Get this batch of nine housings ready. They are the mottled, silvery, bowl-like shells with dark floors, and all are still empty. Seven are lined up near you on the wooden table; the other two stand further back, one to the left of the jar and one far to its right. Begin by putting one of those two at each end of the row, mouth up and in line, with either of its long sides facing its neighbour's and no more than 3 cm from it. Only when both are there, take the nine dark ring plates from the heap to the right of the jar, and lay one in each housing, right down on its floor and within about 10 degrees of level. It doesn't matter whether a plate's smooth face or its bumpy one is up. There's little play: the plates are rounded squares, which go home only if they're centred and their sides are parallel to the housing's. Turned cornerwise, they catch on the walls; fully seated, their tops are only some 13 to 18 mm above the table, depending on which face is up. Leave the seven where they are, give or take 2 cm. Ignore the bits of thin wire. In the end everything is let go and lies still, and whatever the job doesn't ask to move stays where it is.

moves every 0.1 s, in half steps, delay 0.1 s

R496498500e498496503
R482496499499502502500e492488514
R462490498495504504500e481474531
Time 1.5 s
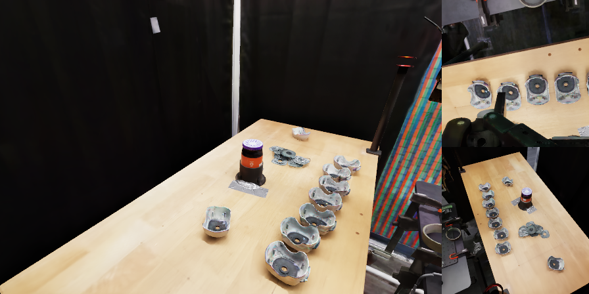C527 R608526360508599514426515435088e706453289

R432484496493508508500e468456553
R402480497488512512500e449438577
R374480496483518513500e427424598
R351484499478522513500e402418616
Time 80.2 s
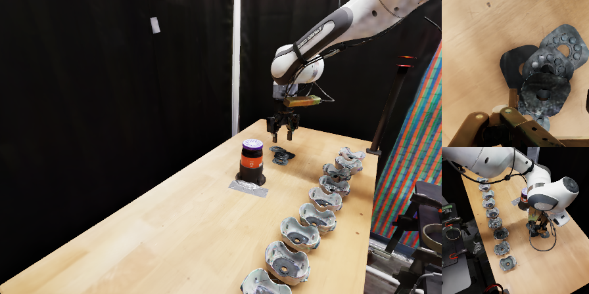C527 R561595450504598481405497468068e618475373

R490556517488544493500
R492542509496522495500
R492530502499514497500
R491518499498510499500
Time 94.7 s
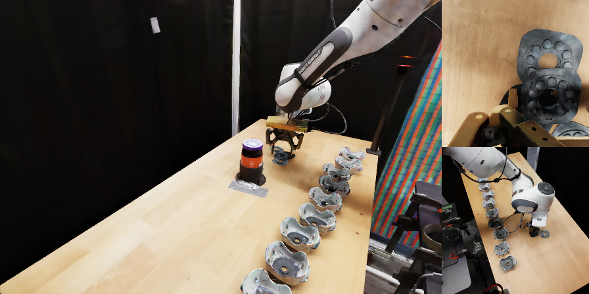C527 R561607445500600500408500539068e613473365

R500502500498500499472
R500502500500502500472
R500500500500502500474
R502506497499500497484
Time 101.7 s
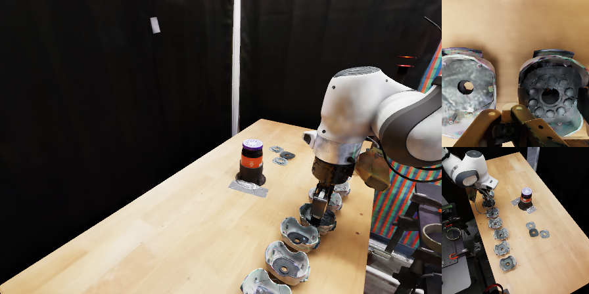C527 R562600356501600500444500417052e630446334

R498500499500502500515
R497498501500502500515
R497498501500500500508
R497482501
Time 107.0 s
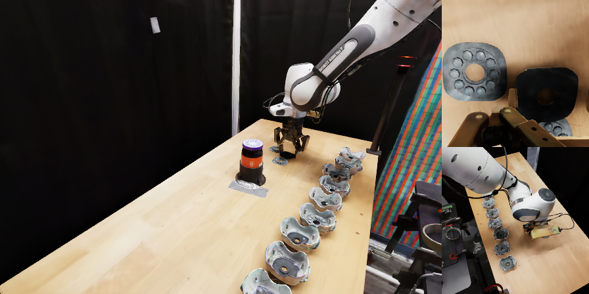C527 R568608446501600497569497427068e628470378

R495502509506496501500
R495500509506498501500
R497502505
hold
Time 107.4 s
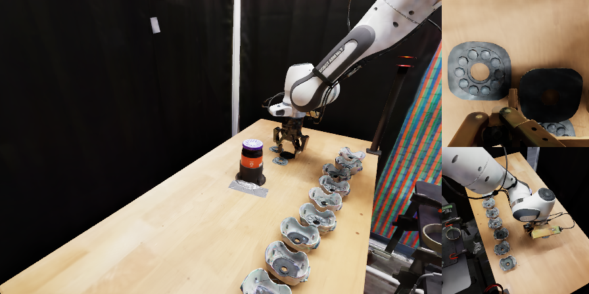C527 R567608447500600499570499429068e628470378

hold
hold
hold
R502498497
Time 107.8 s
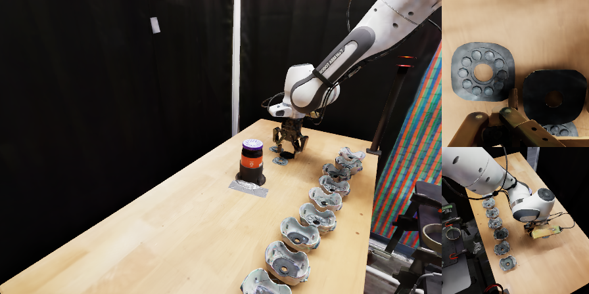C527 R567608448500600500570500429068e628470378

R502498497
R504498498
R504498498
R504498498
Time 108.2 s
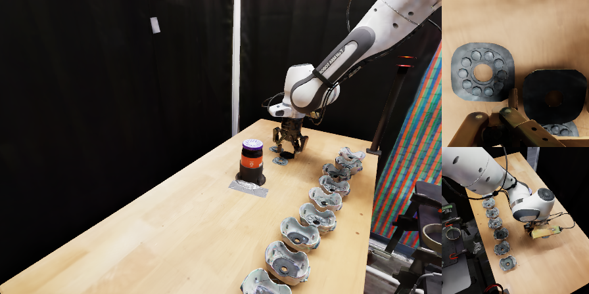C527 R567609447500600500570500428068e628470378

R502498497
R502498497
R502498497500498500472
R502498497500498500472
R504500498500500500474
R504500498500500500484
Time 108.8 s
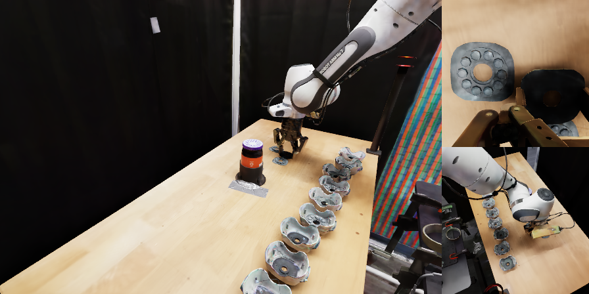C527 R567609447500600500570500428055e628470378

R504482498500500500485
R503466499498502499485
R502430492500516500490
R502398485498528499490
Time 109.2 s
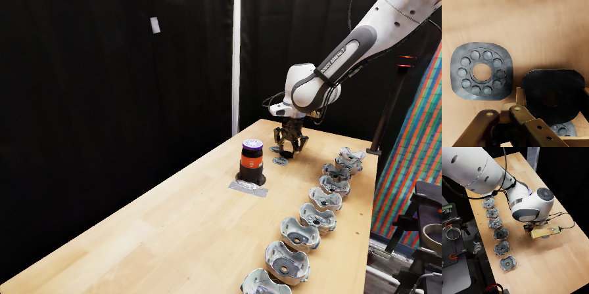C527 R567607448499600500569501428055e629469377

R504404428498544499490
R504420374497554498490
R505452325497560498490
R507474303497564498490
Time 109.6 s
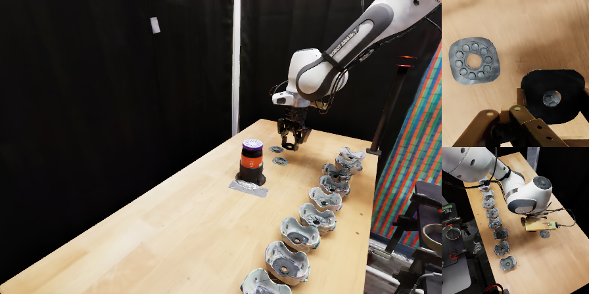C527 R567596439500600501553501415055e631460370

R504486301500566500490
R502490307501566503490
R488488315501568503490
R477486322501568503490
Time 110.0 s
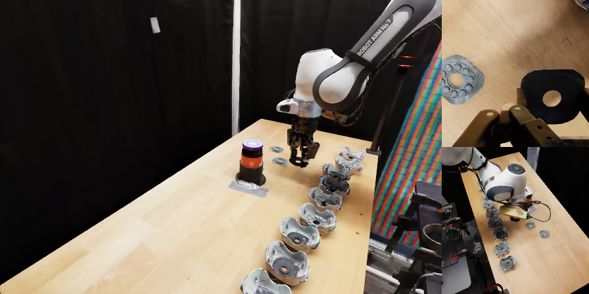C527 R565596409501600500523499403055e632451356

R455486330501568503490
R441486335501568503490
R428488342501568503490
R420492346501568503490
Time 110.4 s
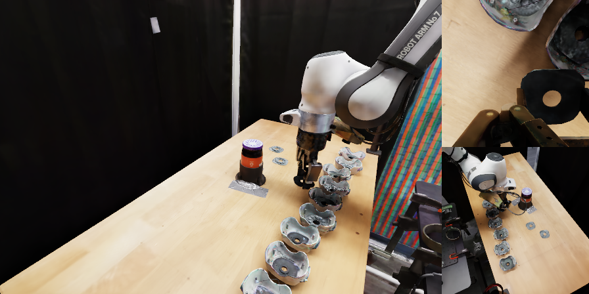C527 R559595381502600500490500400055e631447345

R422494359501564503490
R424496370501560503490
R432496396501552503490
R436498417502546501490
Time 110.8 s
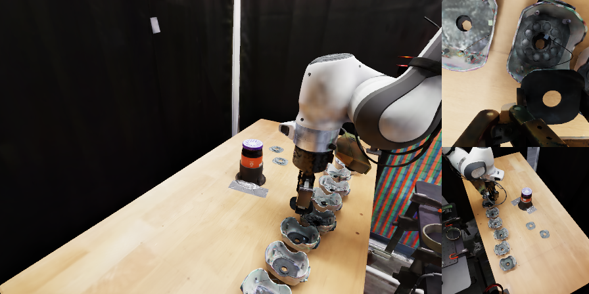C527 R550595357501600500461500408055e628447337

R446498446500534500490
R452502467500526500490
R465504488499516497490
R471506501499510497490
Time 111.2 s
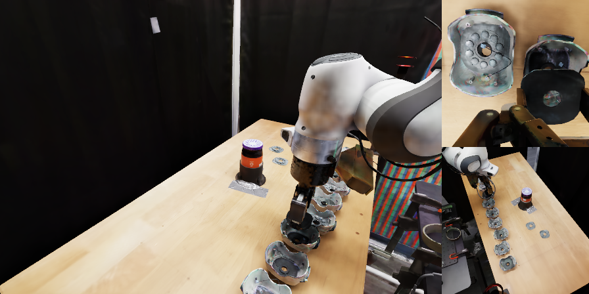C527 R545594346499600500446500416055e627447333

R475506506499506497490
R478506505
R477504503
R477504503
